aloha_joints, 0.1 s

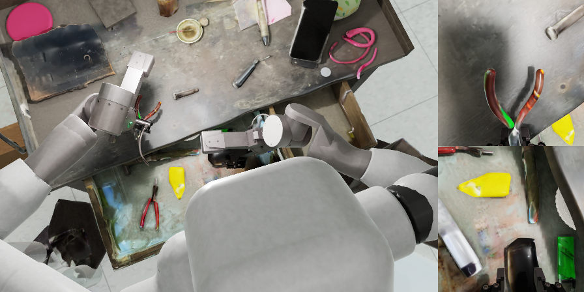R joints -7 36 -37 -116 -18 47 46, 249 -52 -18, 14 46 -88, 95 -30 -1, 32. L joints -64 41 86 -103 -123 62 55, 382 123 58, 11 -9 -99, -63 -78 0, 13. Camera 65 40 1050, 20 -8 -98, -37 -93 0
[-1.113, 0.719, 1.506, -1.800, -2.140, 1.078, 0.963, 0.19, -0.116, 0.620, -0.654, -2.024, -0.317, 0.824, 0.810, 0.46]

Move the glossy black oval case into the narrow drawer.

[-1.113, 0.719, 1.506, -1.800, -2.140, 1.078, 0.963, 0.00, -0.009, 0.595, -0.750, -1.994, -0.392, 0.949, 0.873, 0.99]
